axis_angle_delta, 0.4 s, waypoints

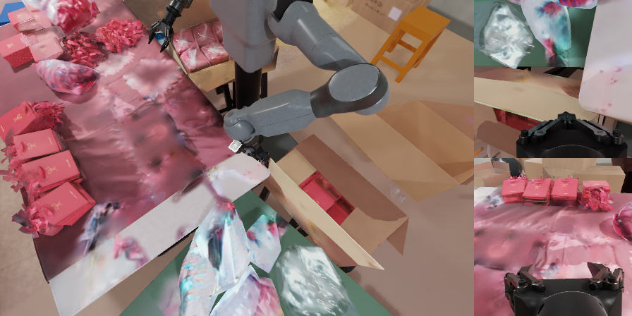R 301 -337 492, 80 20 -56, 24 -97 0, 89. L 200 438 390, -23 34 -91, 18 -91 -38, 0. Camera 502 707 1284, -22 -37 -90, -83 55 -2

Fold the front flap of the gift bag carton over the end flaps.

left position: -0.1 0.7 -0.3; rotation: 0.76 0.65 -0.05 1.4
